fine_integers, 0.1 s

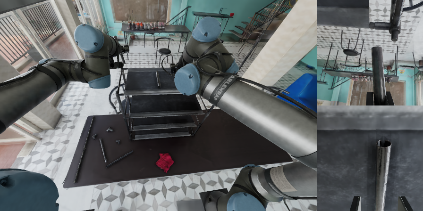R 607 -203 593, 50 0 -86, 0 100 0, 46. L 731 118 661, 84 -12 -52, 6 99 -13, 15. Camera 75 1 952, 64 -12 -76, -12 -99 6
60705,-20339,59328,21,26133,-32,4553,73141,11827,66067,-148,21282,-1791,1462

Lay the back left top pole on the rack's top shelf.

61491,-25404,62132,-48,25074,20,4628,71634,8036,65776,-5202,21528,-3448,3
